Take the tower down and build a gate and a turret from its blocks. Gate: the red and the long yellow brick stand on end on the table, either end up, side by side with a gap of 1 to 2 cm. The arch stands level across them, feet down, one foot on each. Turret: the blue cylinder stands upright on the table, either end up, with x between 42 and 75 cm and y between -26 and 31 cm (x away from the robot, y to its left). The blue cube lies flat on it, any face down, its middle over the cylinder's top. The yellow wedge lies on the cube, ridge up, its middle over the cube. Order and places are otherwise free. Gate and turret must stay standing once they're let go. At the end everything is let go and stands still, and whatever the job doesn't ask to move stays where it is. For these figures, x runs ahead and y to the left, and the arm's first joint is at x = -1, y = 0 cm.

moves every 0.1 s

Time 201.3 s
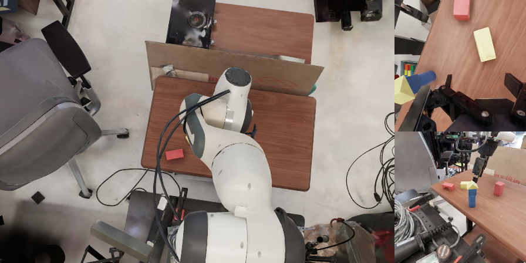C578 R519797311481595476469517593088e527658234

R480510511497491530500
R480514512497492530500
R481515513497492531500
R481515514498493531500
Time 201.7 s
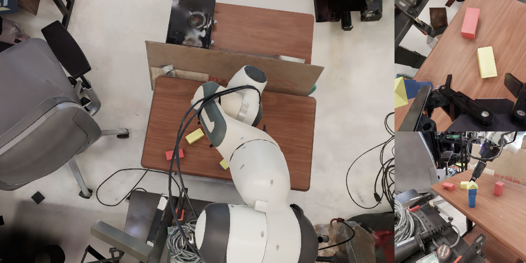C578 R513798309460586468455513589088e534665237

R481515514498493531500
R486512516500496524500
R488512516501499518500
R489511515502501513500
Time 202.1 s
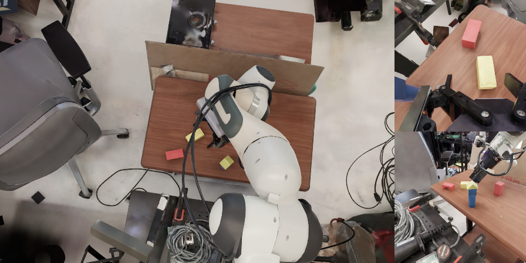C578 R510801308447576462448507585088e540674240

R488509513502501510500
R489507512502501509500
R490507511502501508500
R492507511502502508500
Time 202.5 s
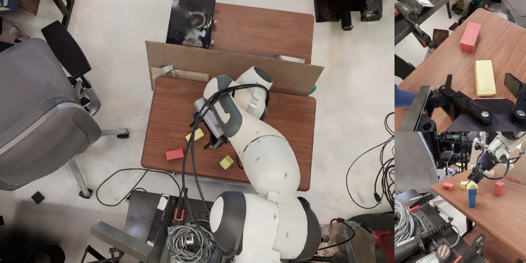C578 R507803307446574461447506584088e540676241

R492508511502502508500
R494507512502502508500
R496506512502502507500
R497505513502502507500
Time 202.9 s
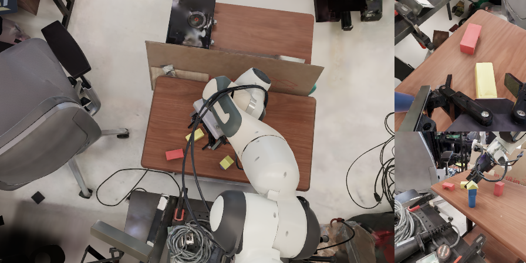C578 R506804307445573460446505584088e540677241

R498504514503503507500
R498503514503503506500
R499503514503503506500
R500504512502502505500
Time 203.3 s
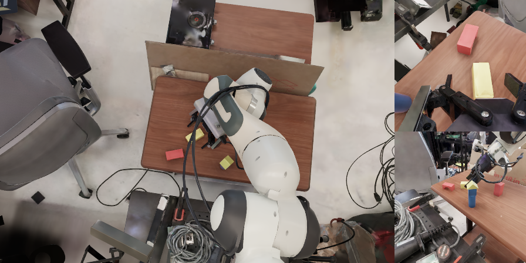C578 R505804308442572462447502585088e541679242

R501504509501502504500
R500502505
R499500503
R499498500
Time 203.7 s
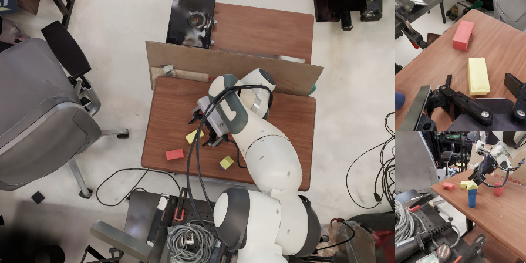C578 R505806311439570463448500586088e542682242

R499497499
R499497498
R500498498
R501498498
R501499498
R501499498
R501499498
R501499498
R501499498
R501499498
R501499498
R501499498
R501499498
R501499498
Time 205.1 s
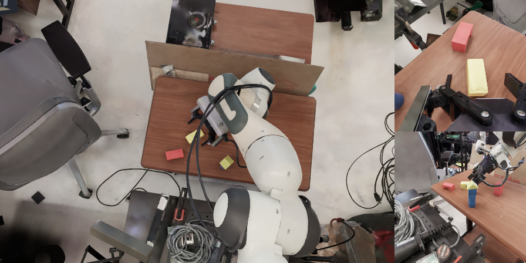C578 R505805311439570463448500585088e542682242

R501500498
R501500498
hold
hold
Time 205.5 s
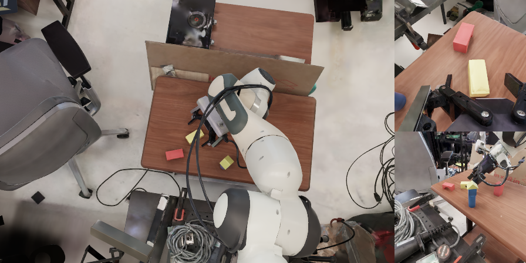C578 R505805310439570463448500585088e542681242

hold
hold
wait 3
R501501501501500499483
R501501501501500499483
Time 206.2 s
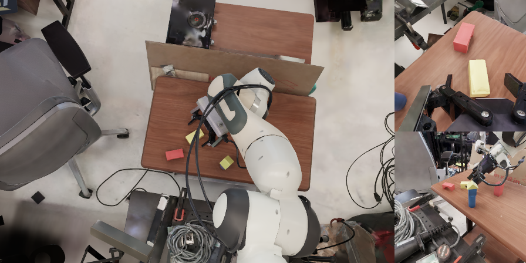C578 R505805310439570463448501585079e542681242

R501501500501500499460
R500501500501500500460
R500501500500500500460
R500501500500500500460
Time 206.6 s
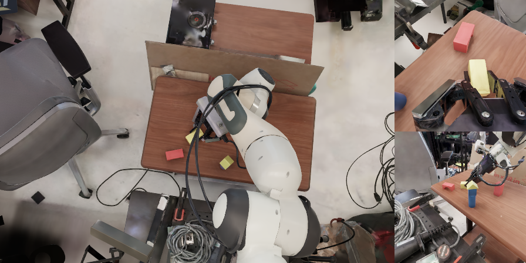C578 R505805310440571463448500585033e542681242

R500501500500500500464
R500501500500500500470
R500501500500500500472
R500501500500500500472
R500501500500500500472
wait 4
R501491500501501497490
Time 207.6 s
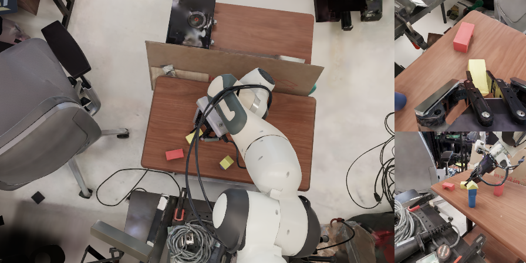C578 R505805310440571463448500585029e541680242

R501481501501502495490
R503476501502505487490
R504473500503507481490
R507475499504508476490
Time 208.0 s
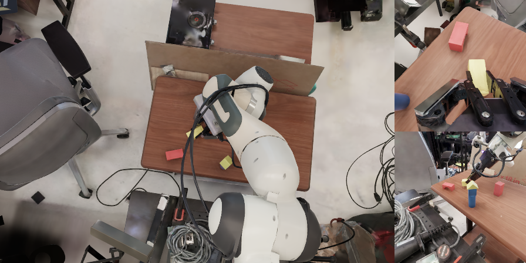C578 R506802312444576468453503588029e539675240

R509476496504507473490
R512480496503508472490
R514483497503508473490
R517487499503509473490
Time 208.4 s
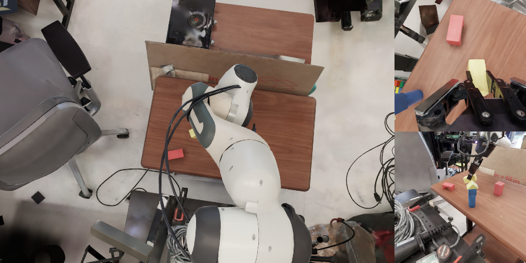C578 R509796314467591476464511593029e529661235

R518491500504509473490
R519494501504509474490
R518495502504508474490
R518496503503508474490
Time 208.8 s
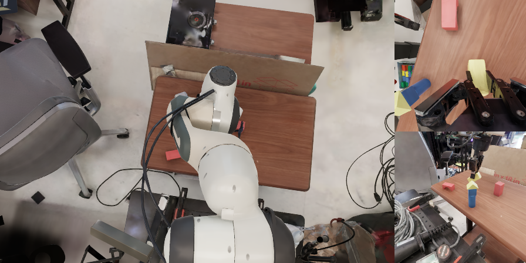C578 R514794315491598483478515596029e520656233

R518497505504509474490
R518498506504509474490
R518499506504509474490
R519500506504509473490
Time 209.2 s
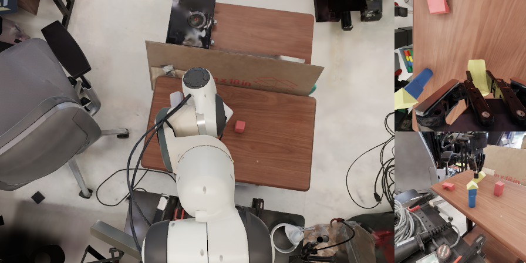C578 R519793316515598486492515599029e511655232

R519502507504509473490
R519506508503509473490
R520509508503509473490
R521512510502509472490
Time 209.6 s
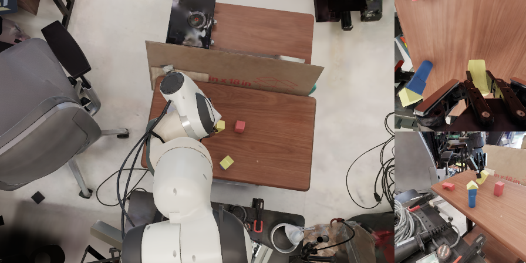C578 R524793316538592489505510599029e501657232

R522513513502509471490
R521514515502509470490
R521515516503509469490
R518517515502506476490
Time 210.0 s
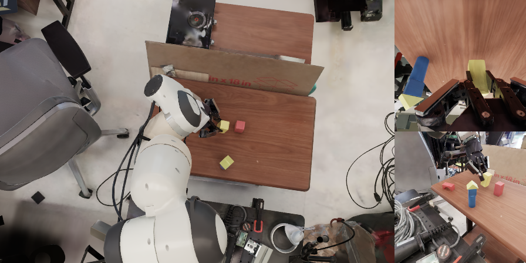C578 R529795317558580486518504598029e493664235

R515517514501503482490
R513516512500501488490
R513512510500501490490
R512510508499500492490
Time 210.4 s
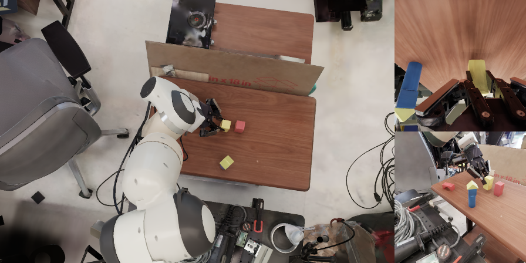C578 R531799319564575486521501598029e489671237

R510510507499500492490
R509510506499500492490
R508509506499500493490
R507507506499500493490
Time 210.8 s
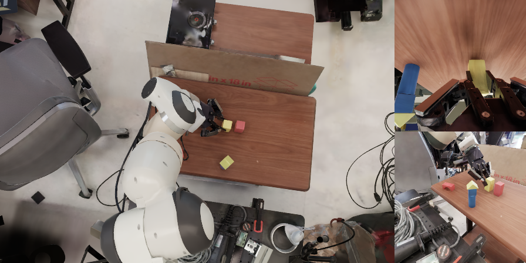C578 R532801319566574486521500598029e488673238

R506505506499499494490
R505504505498499494490
R504503505498499494490
R504504504498499495490
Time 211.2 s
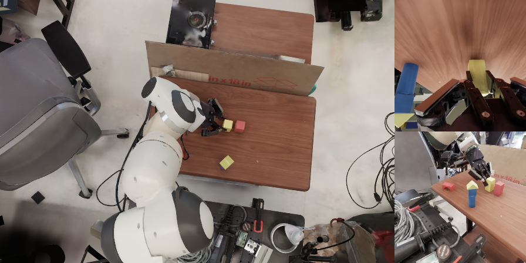C578 R533801319567573485521500598029e488674239

R503505505499499496490
R502505504500499497490
R501502502
hold
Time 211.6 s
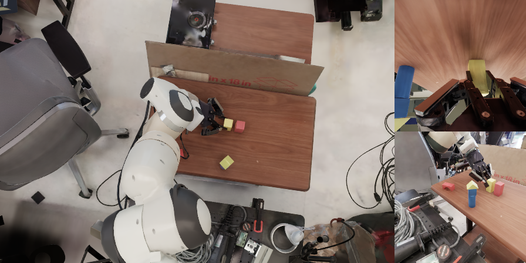C578 R533803320569571485520500598029e487677240

R500497499
R500497499
R501498498
R500498498
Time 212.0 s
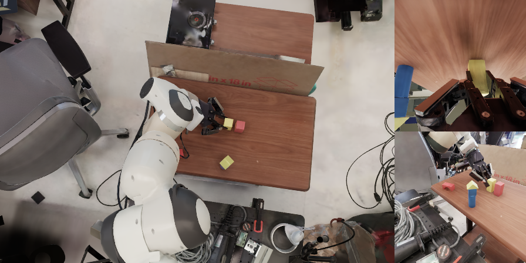C578 R534802321570570486520500598029e487678240

R499499498
R499499498
R499499498
R499499498
R499499498
R499499498
R499499498
R499499498
R499499498
R499499498
R499500498
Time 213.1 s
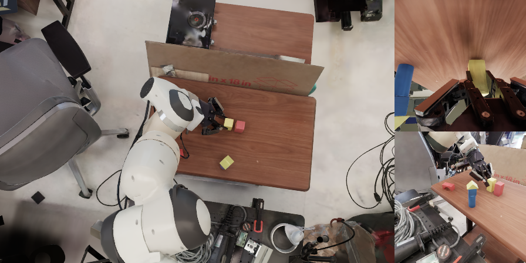C578 R534802321570570486521500598029e487677240

hold
R499501499
R498502500
R498502501
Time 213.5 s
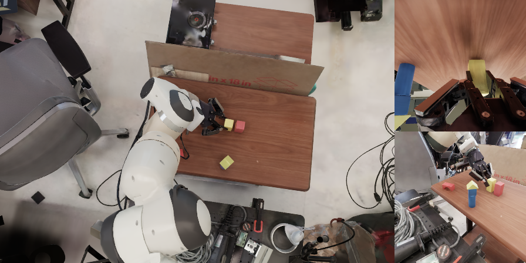C578 R534802320570570485521500598029e487677239

R499502501
hold
hold
hold
R501500501500500500540
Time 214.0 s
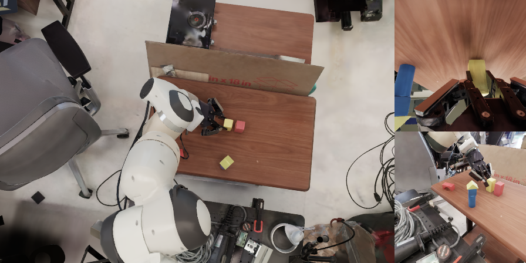C578 R533802320569571486520500598029e487677239

R501500501500500500540
R501500501500500500540
R501500501500500500540
R501500501500500500536
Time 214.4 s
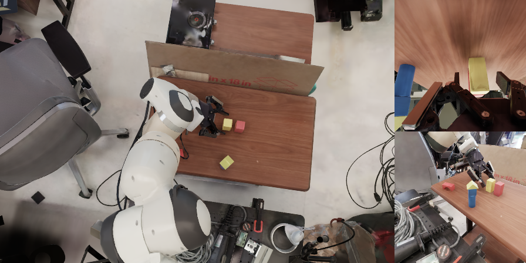C578 R533802320569571486520500598072e487677239

R501500501500500500522
R501500501500500500509
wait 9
R499499501
R499498501
R493489499499500501500
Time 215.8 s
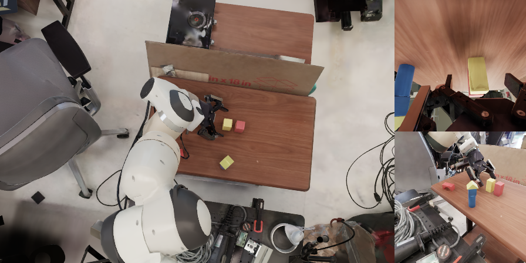C578 R534802320569571486521500598088e487677240

R488480497499499503500
R476476490499496509500
R465475480499493514500
R466480475499494514500
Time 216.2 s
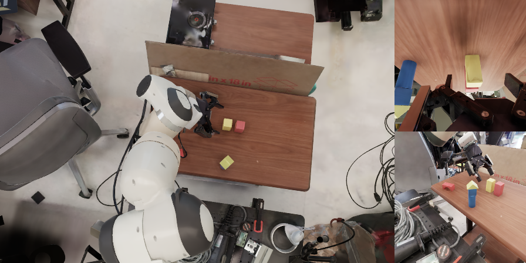C578 R528797322565575489516500599088e488670237

R463485467498493517500
R461489464498492519500
R467494467498494517500
R465496465498494518500
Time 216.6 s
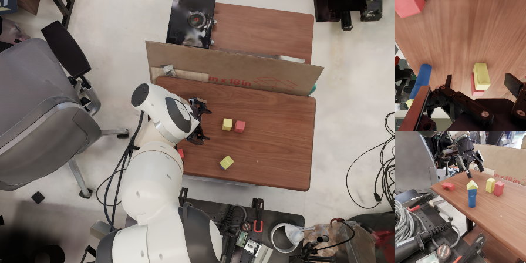C578 R518793315553584494507502600088e491659230

R462496464498493520500
R467497469498494517500
R466497467498494518500
R463497466498493520500
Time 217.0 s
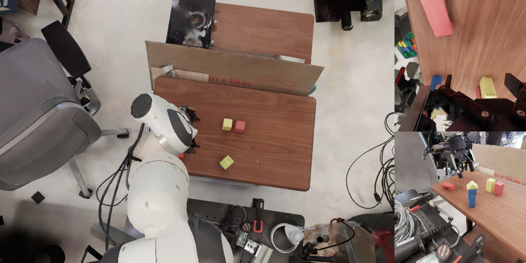C578 R509793310541591497500503600088e495652226

R468498471499494518500
R467500469499494518500
R465503468499493519500
R469503471498494516500
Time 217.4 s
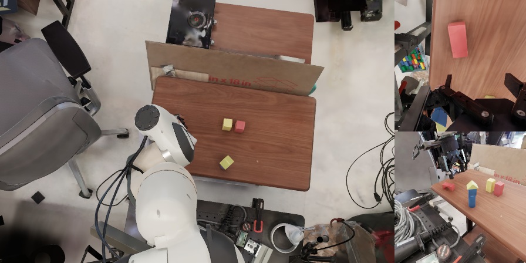C578 R498794302523597500490502599088e499647222

R472509473498494516500
R476512477499495516500
R478515479499495515500
R484513483499496512500
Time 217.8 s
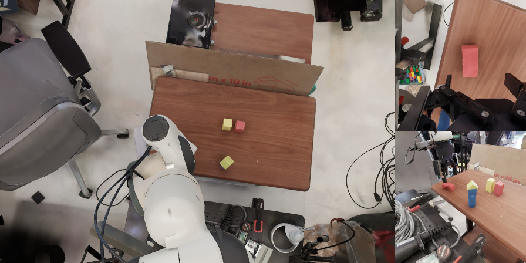C578 R491797297509600500484501599088e503646222

R489513487499498508500
R492514492499499506500
R494515494499500504500
R495517495499501503500
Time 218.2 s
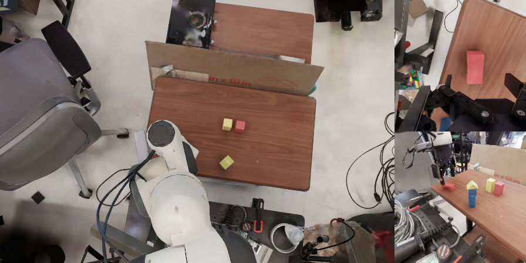C578 R489800295504600501480500598088e505646223

R495519496499501503500
R495519497498501503500
R495519497498501503500
R495518498499501503500
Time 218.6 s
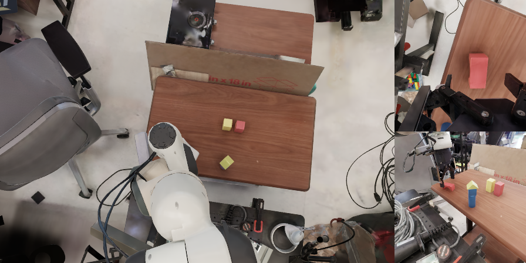C578 R489803294503600501480500598088e505647224

R496515500499501503500
R496512500
R496510500
R496509500
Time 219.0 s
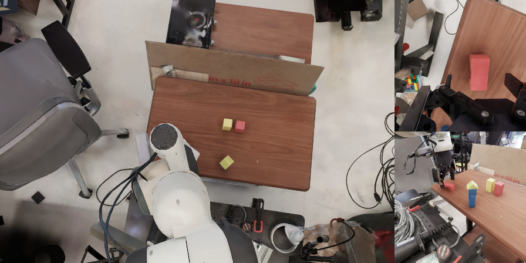C578 R489804294502600501480500598088e505648225

R495508500
R495508500
R496508501
R498506502
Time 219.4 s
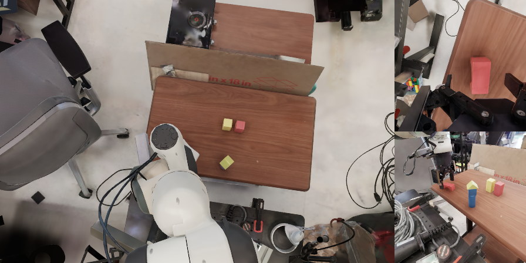C578 R488805293500600500481500598088e505649226

R499504503
R500502502
hold
hold
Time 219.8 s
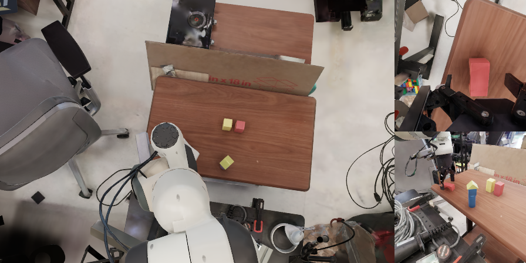C578 R488807294500600500481500598088e505650227

hold
R500498499
R500498499
R500498499
R500498499
R500498499
R500498499
R500498499
R500498499
R500498499
R500498499
R500498499
R500498499
R501498499500500500460
R501498499500500500460
R501498499500500500460
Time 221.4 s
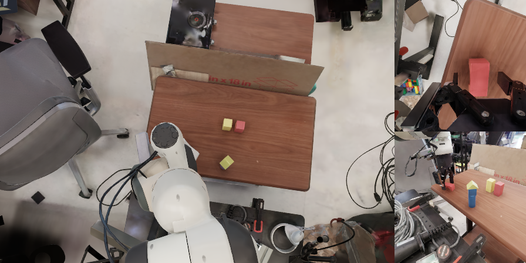C578 R488807294500600500481500598061e505650227

R501498499500500500460
R501499499500500500460
R501499498500500500460
R501500498500500500467
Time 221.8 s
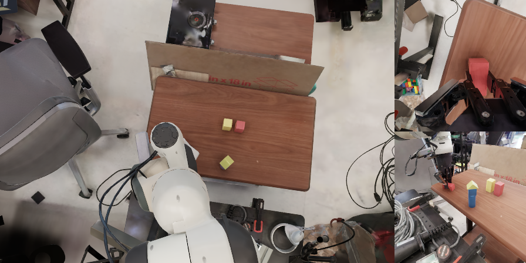C578 R488806294500600500481500598030e505650227

R501501497499500500471
R501501498500500500471
R500500499500500500471
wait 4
R504488502
R507476504500501500490
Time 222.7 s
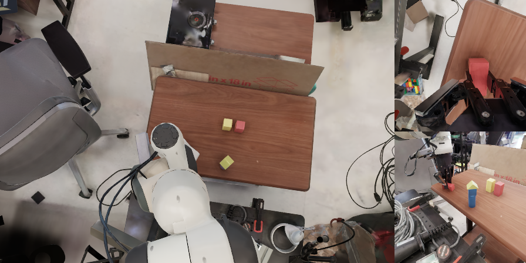C578 R488806294500600500481500598029e506649226

R525462512500505500490
R542453518499509499490
R550456521499510499490
R550464522499509499490
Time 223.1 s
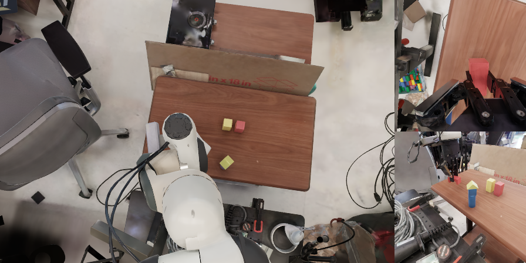C578 R499794299500600501489499599029e510644221

R545473522499508500490
R532484518499506500490
R531488519499506499490
R533488521499506499490
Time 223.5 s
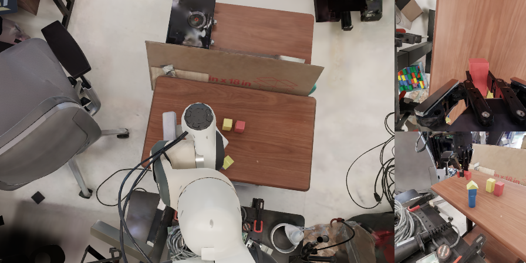C578 R510787303500600501496499600029e514641218

R538486524498507499490
R534487521498506500490
R536488523499506500490
R538490523499507500490
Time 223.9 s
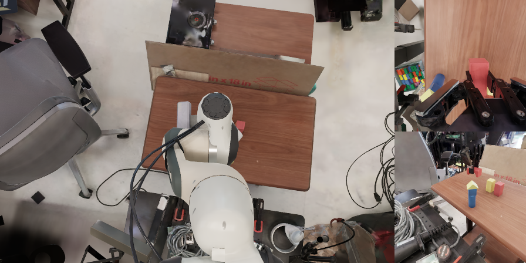C578 R520783308499600501503499600029e517641218

R541491525499507499490
R535494522498506499490
R535503524498506499490
R533511524498506499490
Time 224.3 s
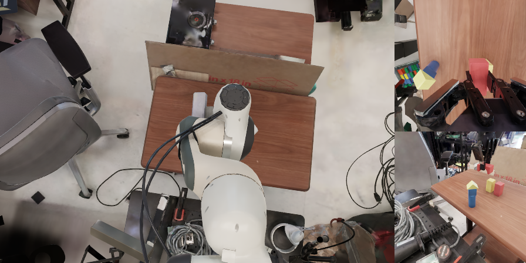C578 R530779312500600501509499600029e520642218

R533517524498506499490
R530520523498505499490
R522525520498503500490
R514526517
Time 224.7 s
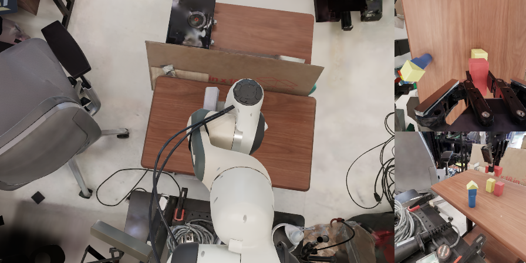C578 R537781315499600501514499599029e522645222

R509526514
R507524513499501499490
R506522513
R506521513
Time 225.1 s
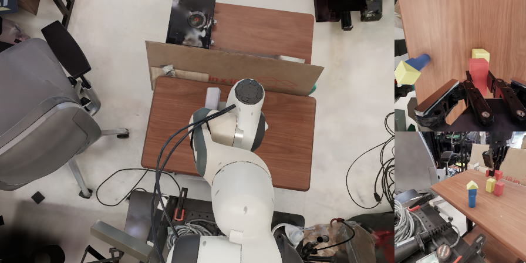C578 R538785315499600500514501599029e522647224

R507521513
R507521513
R507518513
R507516513
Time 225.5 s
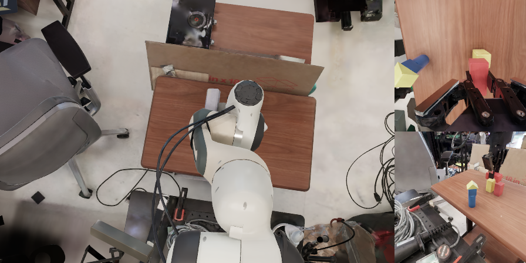C578 R538788316499600500514501599029e522648225

R507513513
R507512513
R507511513
R506511512
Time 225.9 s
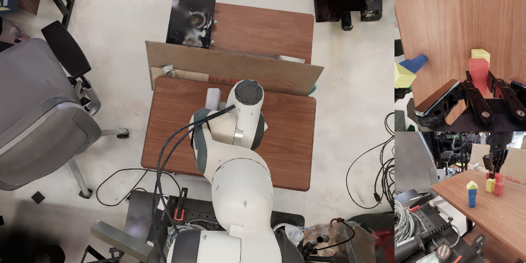C578 R538788316499600500515500599029e523649226

R506511511
R504509508
R502506505
R500501502
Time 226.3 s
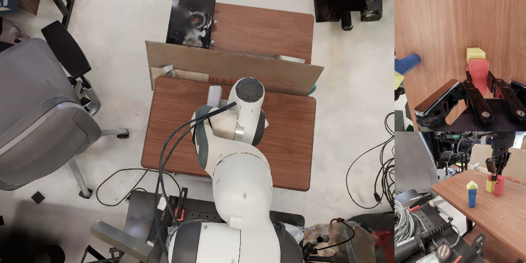C578 R540791319500600500515500599030e523652229

hold
R498499497
R498499497
R498499497
R498499497
R498499497
R499499497
R499499497
R499499497
R499499497
R500499497
R500499497
R500499497
R500499497
